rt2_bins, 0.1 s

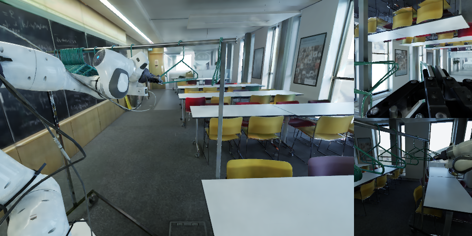R 593 146 654, 93 10 -34, -11 99 -2, 8. Camera -21 -535 731, 70 65 -29, 67 -74 -3

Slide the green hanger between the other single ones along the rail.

0 128 128 128 128 128 128 255
